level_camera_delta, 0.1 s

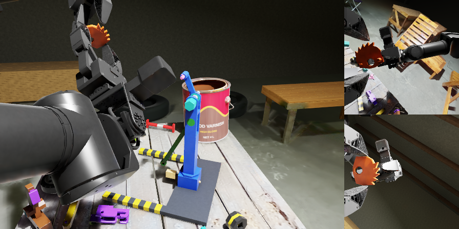R -165 75 563, -28 -49 82, 49 67 56, 58. L -169 68 575, 29 50 -81, -68 71 19, 64. Camera 467, 0 41 91, 100 0 0

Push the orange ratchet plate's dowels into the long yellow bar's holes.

R500500500500500500459 L487472544500499499501
